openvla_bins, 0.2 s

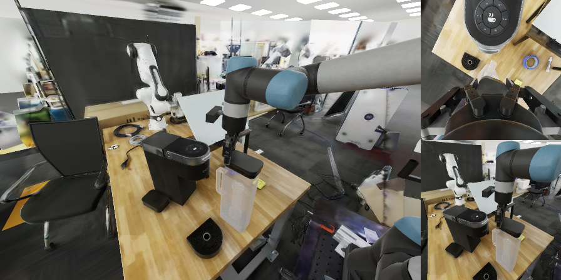R 69 53 518, -4 86 51, 34 -47 81, 70. Camera 620, -1 -87 -50

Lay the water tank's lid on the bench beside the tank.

150 116 154 128 128 128 90
